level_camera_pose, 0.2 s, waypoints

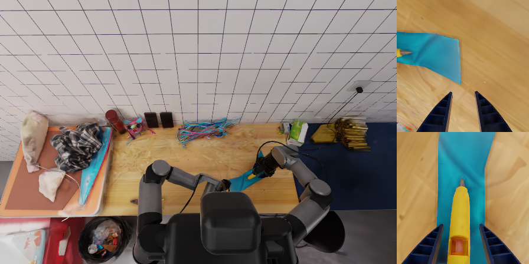R 374 1273 309, -27 95 -16, -51 0 86, 49. L 155 1241 215, 32 93 20, -78 38 -49, 30. Camera 1331, 1 91 42, 100 -1 0
R593818327473595484449500586049 L539810304532593520422538451030

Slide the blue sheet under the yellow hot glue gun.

R593818327474595484449500586058 L537808303532593520422538451031
